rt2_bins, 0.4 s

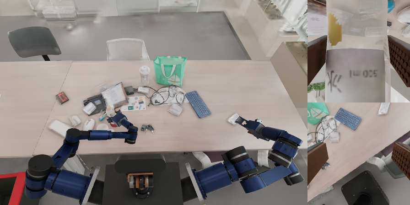R 236 -510 517, 56 -1 -83, -53 -77 -35, 75. L 567 258 123, 65 58 -49, -67 74 -2, 61. Camera -174 -27 1368, 56 -3 -83, -4 -100 1

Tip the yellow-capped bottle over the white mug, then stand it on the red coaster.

0 128 128 128 128 128 128 0 129 128 127 128 128 128 85
